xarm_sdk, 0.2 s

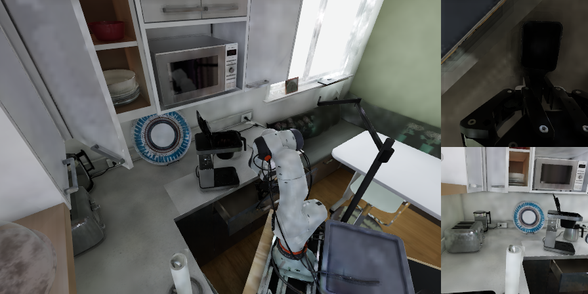R 250 -408 52, 23 3 -97, 93 30 23, 21. Camera 72 612 1208, 35 -72 -60, -90 -44 0
arm.set_servo_cartesian([249.7, -408.0, 52.4, 166.7, 2.2, 107.4])
arm.set_gripper_position(202)

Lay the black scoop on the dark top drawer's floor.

arm.set_servo_cartesian([247.9, -408.7, 45.5, 167.1, 2.1, 107.2])
arm.set_gripper_position(0)
